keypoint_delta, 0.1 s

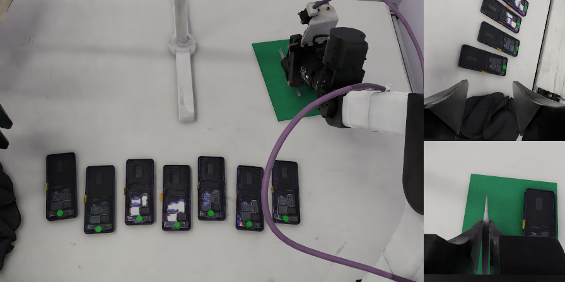R 236 664 525, -27 45 85, 95 -2 31, 8. L -264 581 289, 86 51 -4, 28 -53 -80, 60. Camera 722, 10 89 44, 99 -11 0

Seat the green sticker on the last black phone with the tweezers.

R503500514504488508489488503 L500500499501497499502500498
